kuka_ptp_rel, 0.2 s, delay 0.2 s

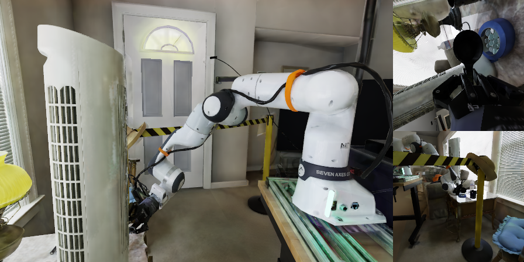R joints -35 87 11 -69 72 110 137, 654 -55 113, 43 87 -24, -38 -6 -92, 23. Camera 320 562 599, 9 -98 -16, -100 -9 -1

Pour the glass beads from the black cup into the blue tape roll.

PTP_REL {A1 1.23, A2 -0.22, A3 -2.09, A4 1.58, A5 -1.95, A6 -0.12, A7 -5.22}
GRIP(0.1)
